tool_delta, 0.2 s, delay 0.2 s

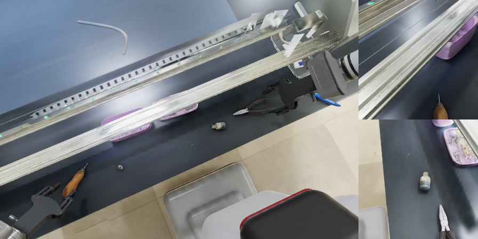R 274 657 189, -54 83 -14, -22 2 97, 57. L -319 654 -70, 31 75 59, 88 1 -47, 40. Camera 716, 0 98 20, 100 0 0

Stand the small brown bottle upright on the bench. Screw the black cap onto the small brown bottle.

R541489527497467502490 L523533525500473499495
